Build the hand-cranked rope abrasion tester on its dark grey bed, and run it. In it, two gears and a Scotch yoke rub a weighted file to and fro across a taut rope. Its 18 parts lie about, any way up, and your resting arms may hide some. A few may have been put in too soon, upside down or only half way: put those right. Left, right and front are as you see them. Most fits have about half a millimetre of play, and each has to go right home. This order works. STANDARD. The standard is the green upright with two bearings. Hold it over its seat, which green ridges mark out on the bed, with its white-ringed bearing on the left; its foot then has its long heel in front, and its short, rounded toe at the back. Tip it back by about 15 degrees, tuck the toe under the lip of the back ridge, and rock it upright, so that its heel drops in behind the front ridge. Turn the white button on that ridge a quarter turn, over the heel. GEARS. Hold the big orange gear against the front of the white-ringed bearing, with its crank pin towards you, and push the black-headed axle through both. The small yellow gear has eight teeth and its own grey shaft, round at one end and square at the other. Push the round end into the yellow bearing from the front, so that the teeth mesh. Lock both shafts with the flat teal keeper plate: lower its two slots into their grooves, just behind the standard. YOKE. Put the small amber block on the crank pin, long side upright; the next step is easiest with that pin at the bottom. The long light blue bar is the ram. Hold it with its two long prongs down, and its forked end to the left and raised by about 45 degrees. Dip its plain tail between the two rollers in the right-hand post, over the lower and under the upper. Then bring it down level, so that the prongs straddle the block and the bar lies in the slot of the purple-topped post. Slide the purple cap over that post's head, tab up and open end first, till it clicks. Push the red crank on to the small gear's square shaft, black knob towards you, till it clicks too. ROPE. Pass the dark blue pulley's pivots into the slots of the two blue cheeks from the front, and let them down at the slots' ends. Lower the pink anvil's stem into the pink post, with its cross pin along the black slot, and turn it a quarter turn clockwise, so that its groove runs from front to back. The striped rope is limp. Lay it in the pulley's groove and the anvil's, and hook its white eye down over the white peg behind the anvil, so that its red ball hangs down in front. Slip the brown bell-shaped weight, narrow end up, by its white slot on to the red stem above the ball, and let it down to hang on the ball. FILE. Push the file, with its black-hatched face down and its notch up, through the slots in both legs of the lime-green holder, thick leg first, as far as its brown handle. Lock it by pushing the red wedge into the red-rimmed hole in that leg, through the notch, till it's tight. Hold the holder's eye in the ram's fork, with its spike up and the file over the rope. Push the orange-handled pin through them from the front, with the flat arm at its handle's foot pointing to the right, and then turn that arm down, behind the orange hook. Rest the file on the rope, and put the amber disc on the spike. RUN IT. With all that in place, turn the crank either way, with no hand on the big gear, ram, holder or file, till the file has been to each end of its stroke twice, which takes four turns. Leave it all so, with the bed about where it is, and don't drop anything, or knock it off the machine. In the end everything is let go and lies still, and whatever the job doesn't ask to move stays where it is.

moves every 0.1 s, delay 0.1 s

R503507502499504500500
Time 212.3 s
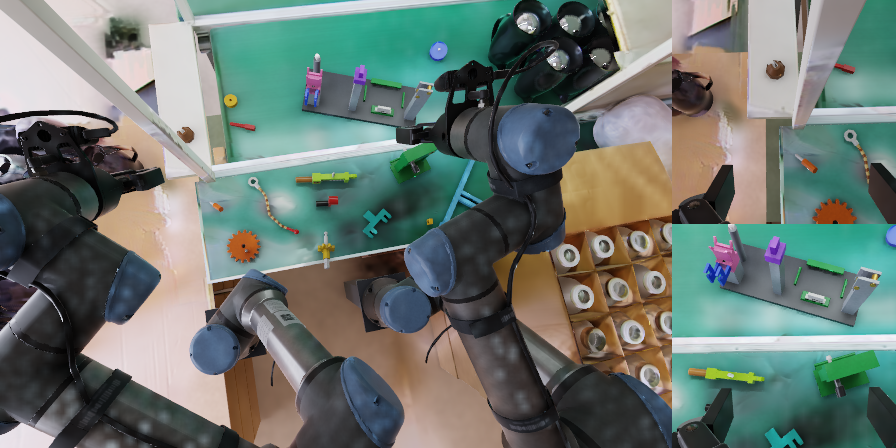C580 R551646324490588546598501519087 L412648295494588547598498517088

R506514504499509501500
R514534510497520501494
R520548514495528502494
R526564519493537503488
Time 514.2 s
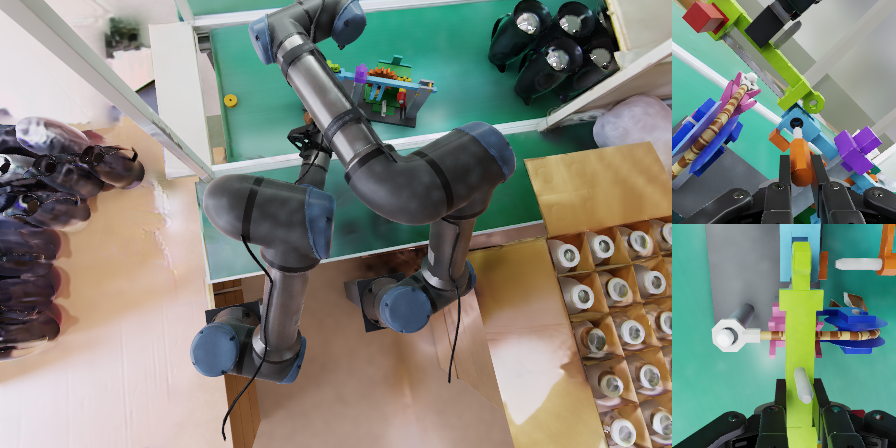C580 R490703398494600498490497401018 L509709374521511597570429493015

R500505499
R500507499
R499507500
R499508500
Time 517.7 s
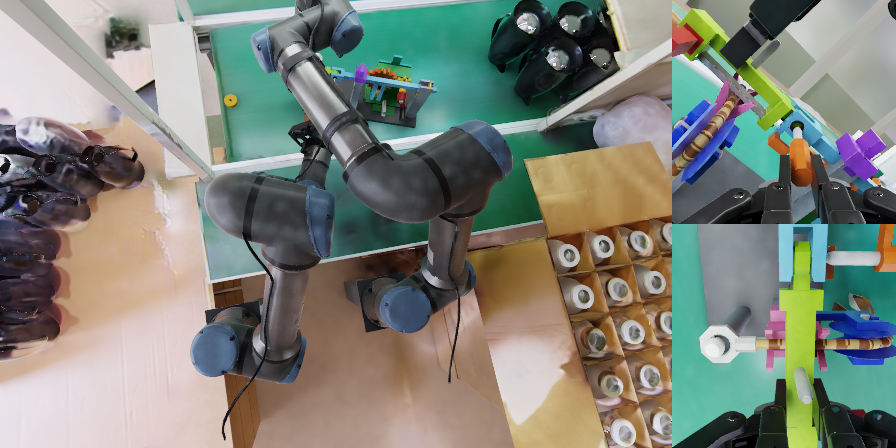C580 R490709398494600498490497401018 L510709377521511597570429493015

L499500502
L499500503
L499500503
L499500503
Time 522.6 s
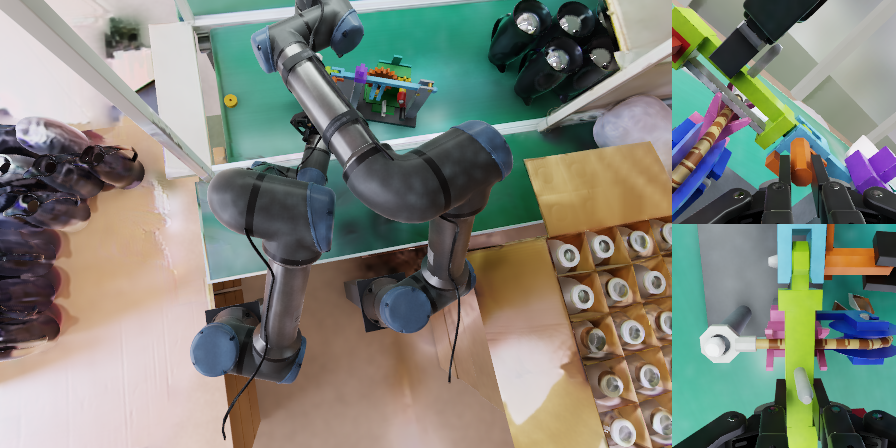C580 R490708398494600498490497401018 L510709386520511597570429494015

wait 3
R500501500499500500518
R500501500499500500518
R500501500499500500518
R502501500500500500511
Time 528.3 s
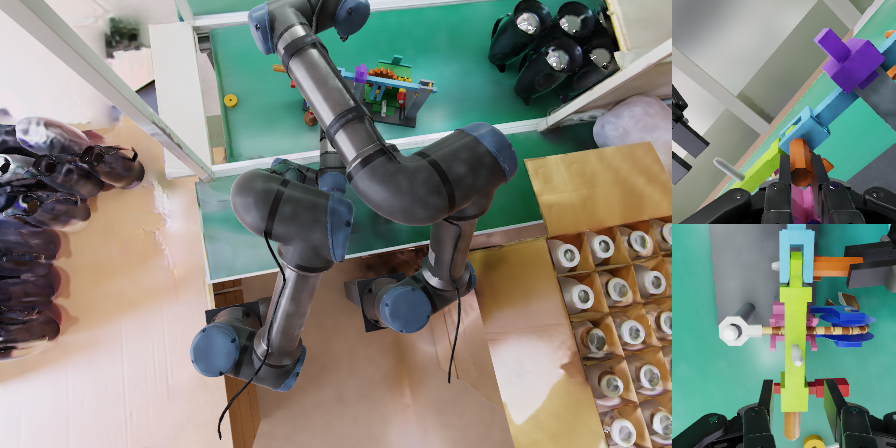C580 R491696398493600497490497401036 L510709386500508600568573494019

hold
hold
hold
hold
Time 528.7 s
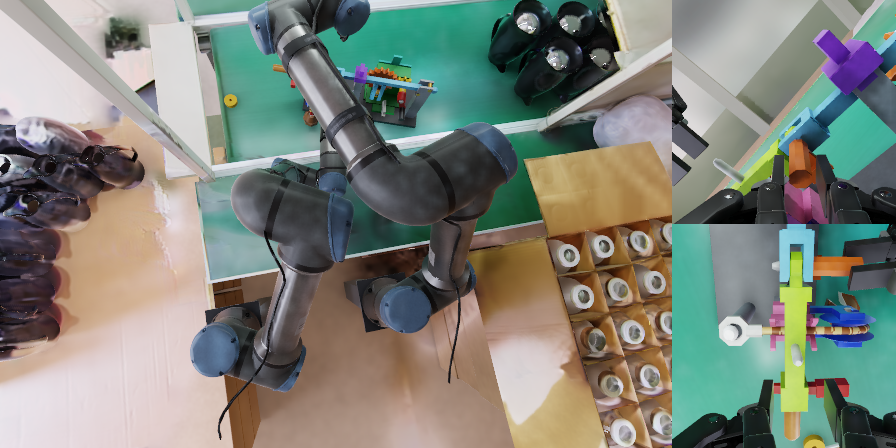C580 R491696398493600497490497401036 L510709386500508600568573494023

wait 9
L499500493
L498500486
L492498470498498499500
L487494459496497497500
L472490448489492492500
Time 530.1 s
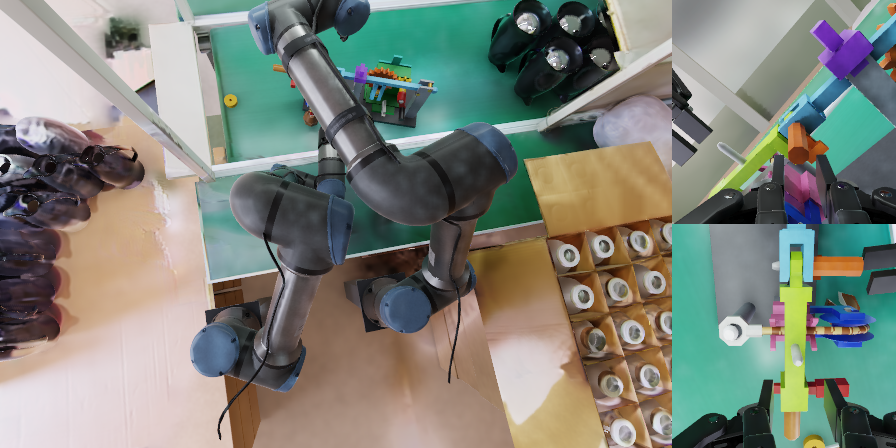C580 R491696398493600497490497401036 L507710377498511599569572493023

L460488447484489488500
L451485444479486485500
L448485444478486484500
L447482442478485484500
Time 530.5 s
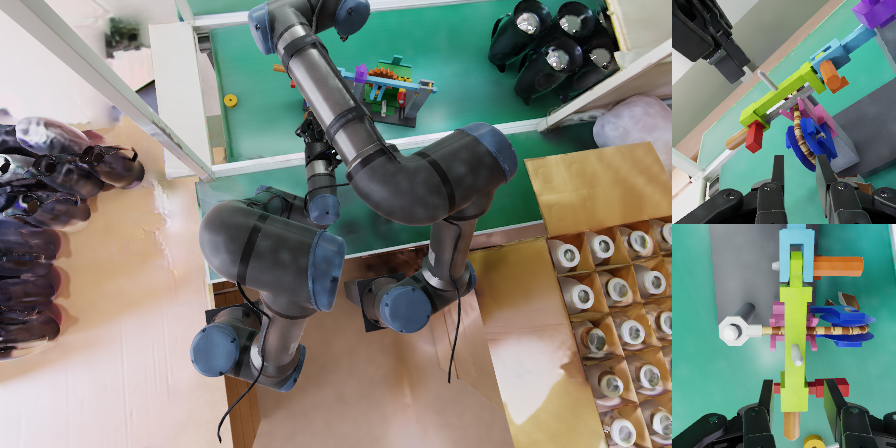C580 R491696398493600497490497401036 L492706357487536593581557489023

L447482443478485484500
R493500499500498501500 L449480443479485484500
R487499499500497501500 L449480443479485484500
R468498497500493502508 L449479442479485484500
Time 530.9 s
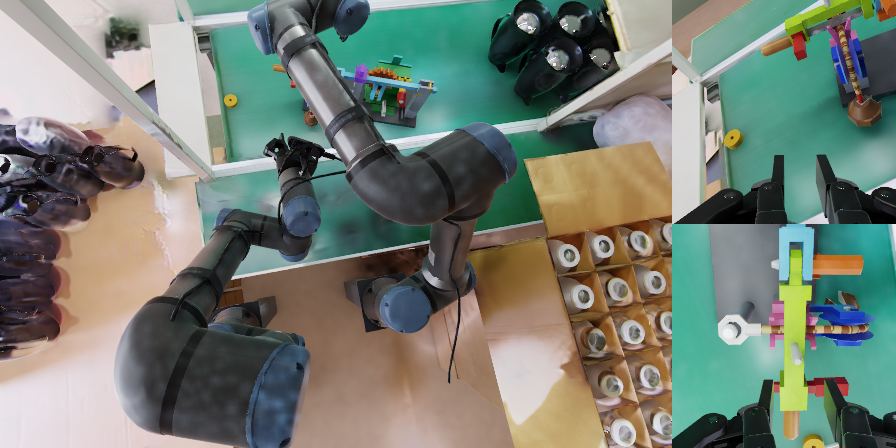C580 R488696398493600497492496400036 L473700336481563576593536493023

R455497495500491503508 L449480442478486485500
R437497493500487505516 L449480442478486484500
R430496492500486505509 L450479443478486484500
R425499492500485505514 L452478446480486485500
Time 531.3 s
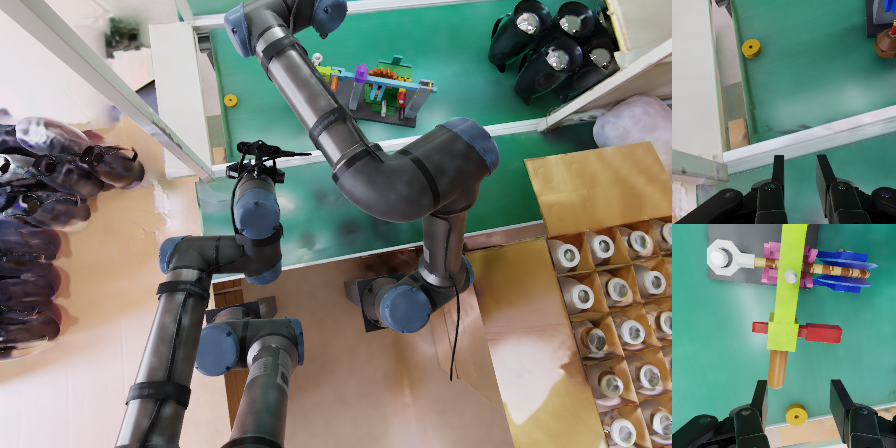C580 R472695396489599496503496400048 L457694317484582554598519501023

R426502492499485505506 L455479448481487486500
R434516494499485506510 L462483457484489489500
R441527495499485506500 L468486464487491491500
R456544497500486505508 L480491477491494494500
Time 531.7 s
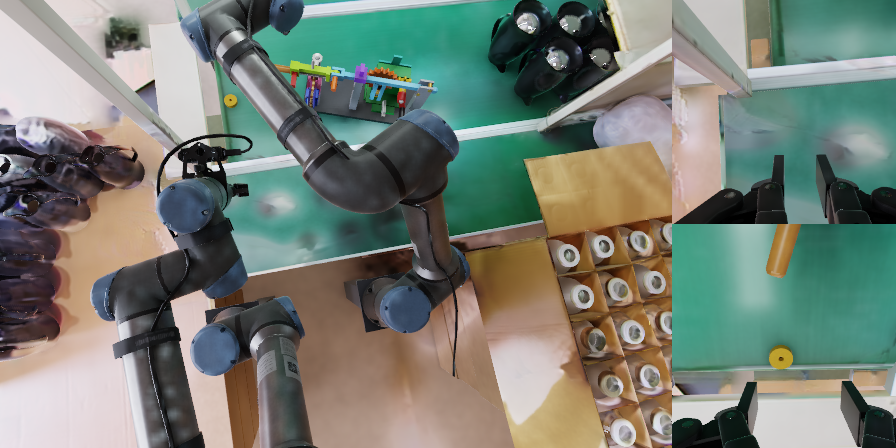C580 R444699393482598492524496403062 L441687297493595529599502515023

R464552499500487504500 L486492484494496496500
R475559500500489504500 L495495494498498498500
R478560500500490504500 L497497498
R484552500500491503500
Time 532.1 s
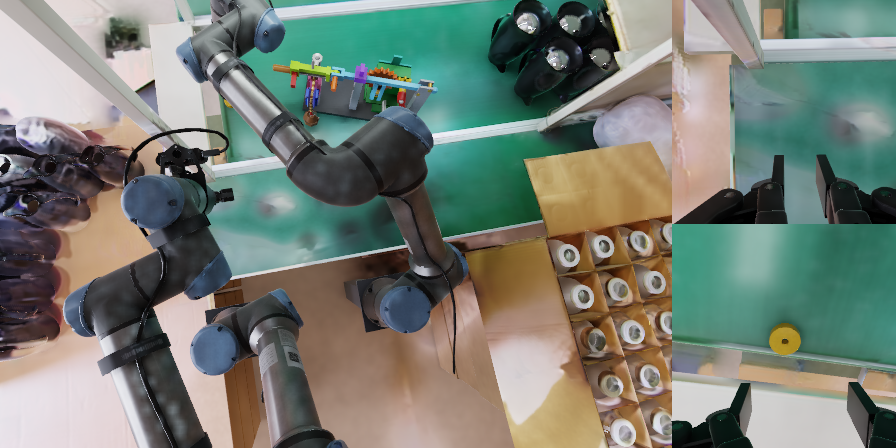C580 R433719393478597489539498408066 L437686294496597525598499519023

R486544500500492502500
R491529500500495501500
R494519500500497501500
R498508500
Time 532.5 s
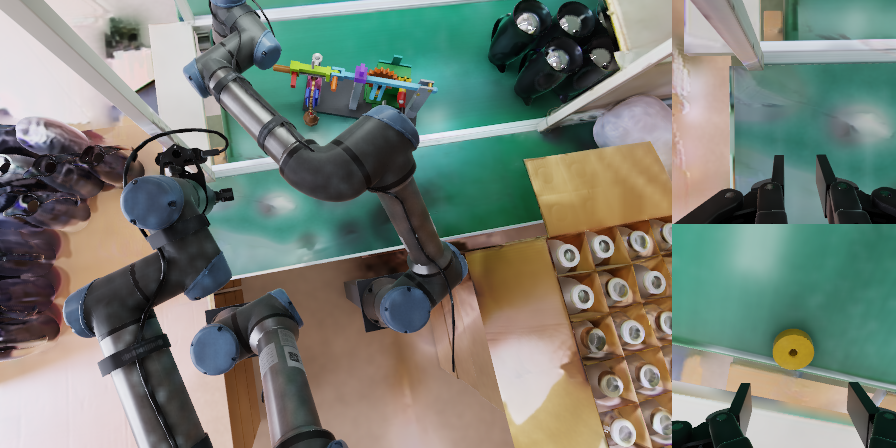C580 R429731393477597488545499411066 L437685294496597525598499519023

R499504500
hold
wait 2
R499507499
R497514498
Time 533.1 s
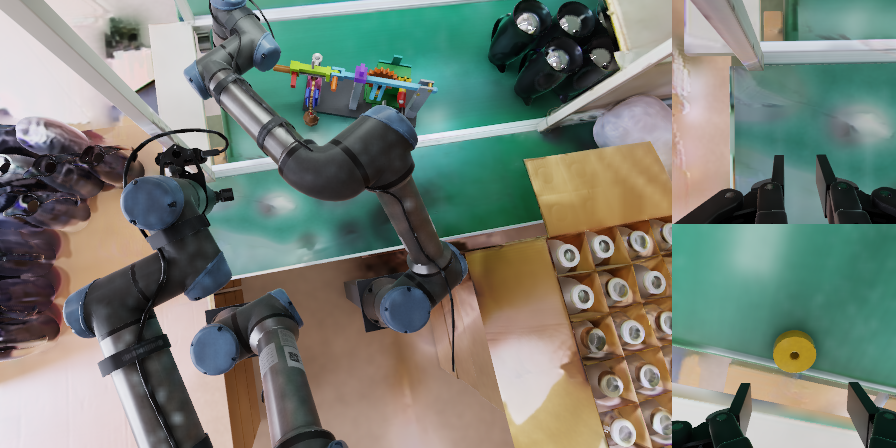C580 R429732393477597487546499411066 L437685294496597525598499519023

R494529497
R492538496
R492537496
R493528496
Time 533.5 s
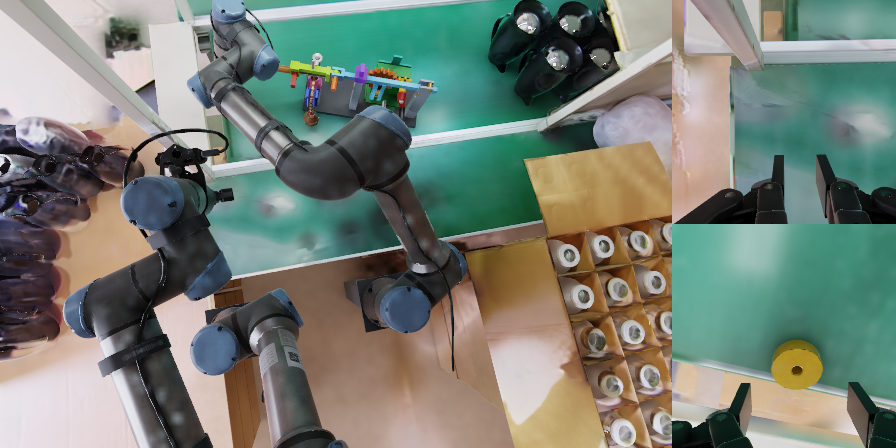C580 R426744391477597487546499411066 L437685294496597525598499519023

R496518497
R498513498
R499506499
R499503500
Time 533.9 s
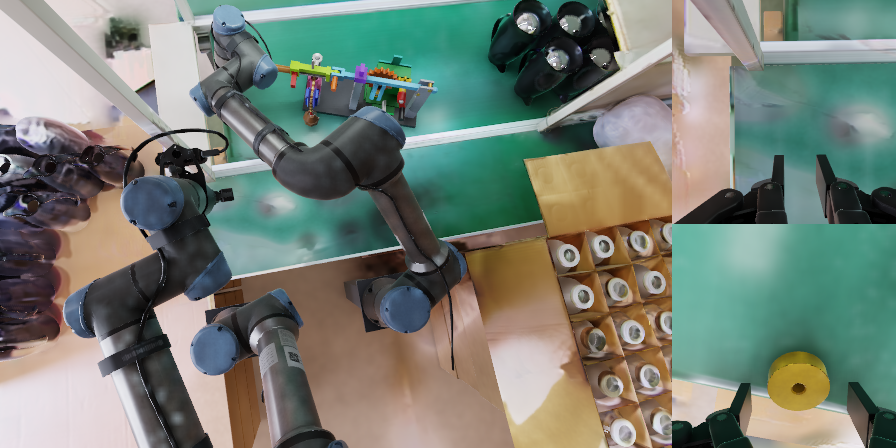C580 R425749391477596487546499411066 L437685294496597525598499519023

R500501500500501500460
R500501500500501500460
R500500500500501500460
R500499501500500500460
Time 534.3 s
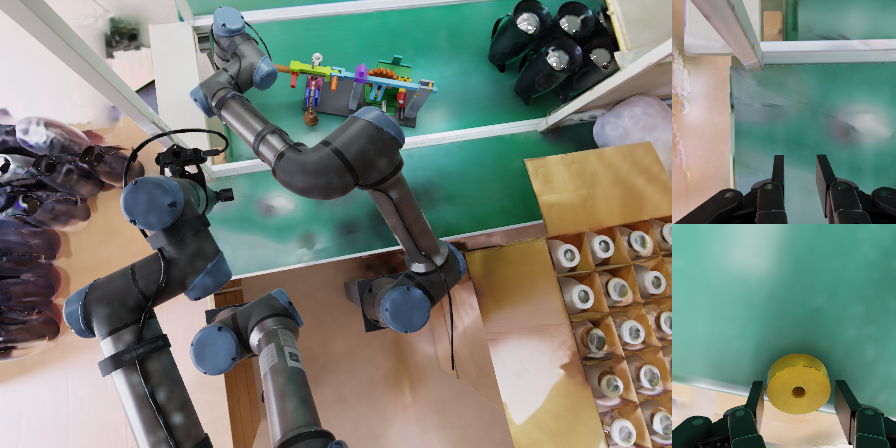C580 R425749391477596487545499411042 L437685294496597525598499519023

R500499500500500500460
R500499501500500500460
R501500500500500500460
hold
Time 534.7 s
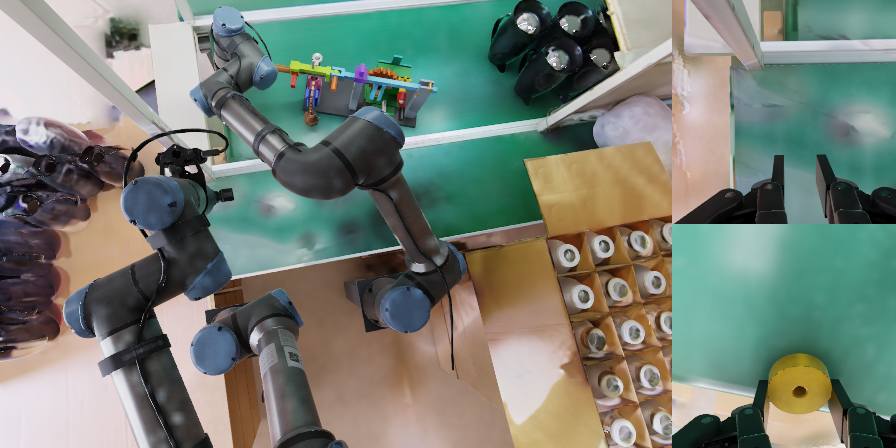C580 R425749391477596487545499411042 L437685294496597525598499519023

hold
hold
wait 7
R501492500
R502485500
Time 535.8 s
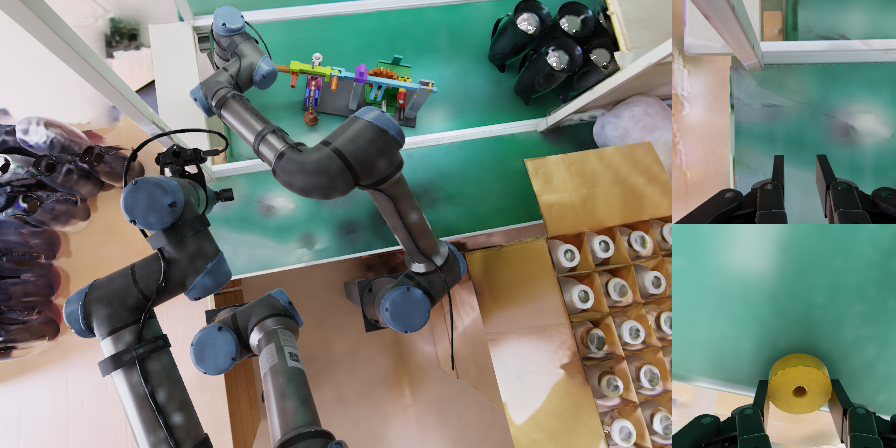C580 R425749391477596487546499411042 L437685294496597525598499519023

R506464500
R509449501500501500490
R516431502501502500490
R520426502
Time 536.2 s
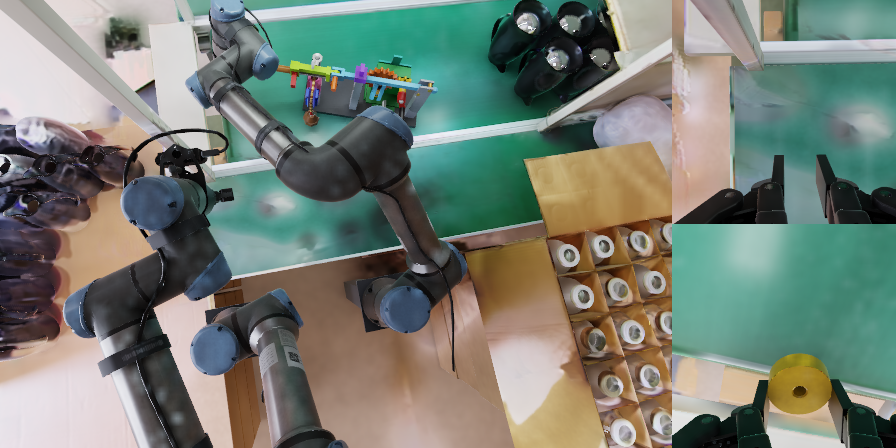C580 R428732391477596488545499411042 L437685294496597525598499519023

R524422502500503500490
R524422502
R531428502500503500490
R537432503500502500490
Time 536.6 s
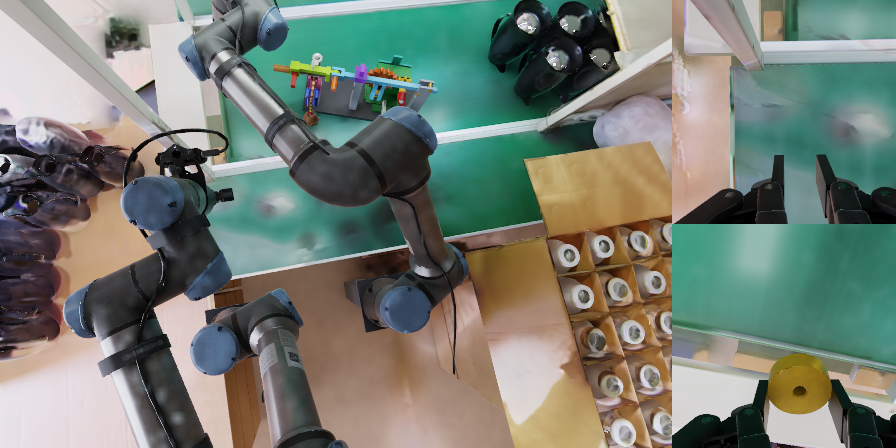C580 R436708392477597488542499409042 L437685294496597525598499519023

R553450504500502500490
R562463505
R574484505500501500490
R577493505
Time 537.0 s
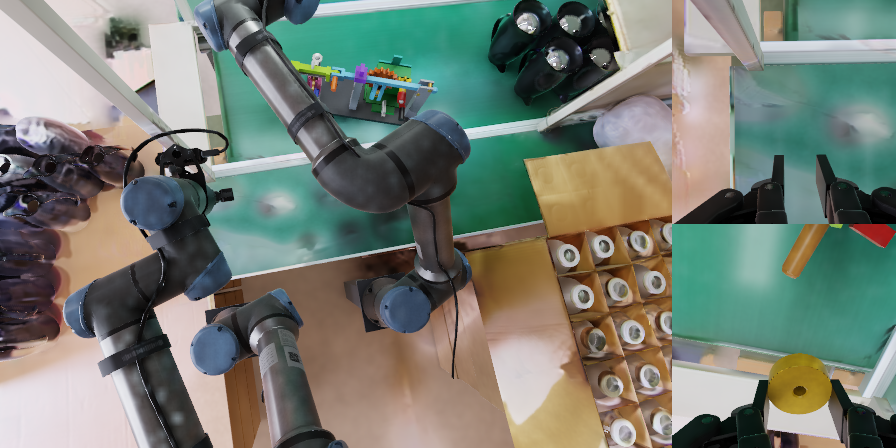C580 R458689394476597489540500409042 L437685294496597525598499519023

R578501505
R574501505
R559506504
R547511503
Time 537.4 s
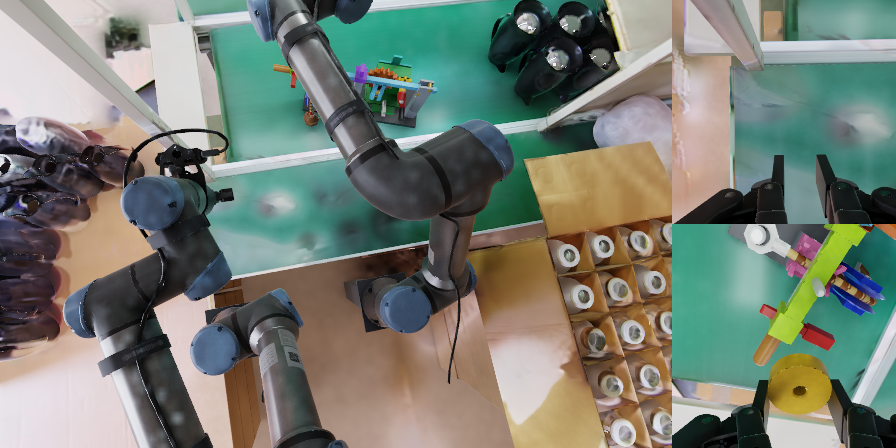C580 R485690396476597489540500408042 L437685294496597525598499519023

R527514502
R517513501
R505508500
R503504499
